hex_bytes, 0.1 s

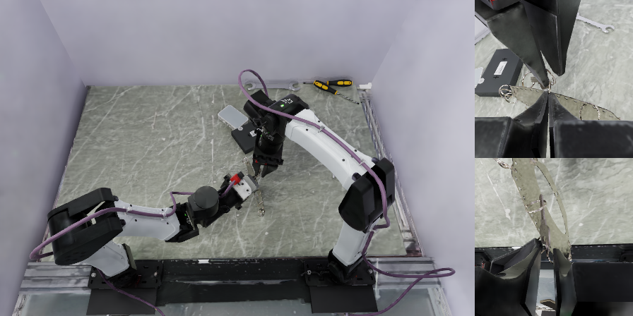R 82 771 424, -11 99 9, 98 12 -15, 14. L 59 789 404, 75 6 66, 63 24 -73, 2. Camera 957, 2 86 52, 100 -2 0

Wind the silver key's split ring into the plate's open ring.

8047F97FE800800800C737F080D7FE7ED7FC7FEFFF
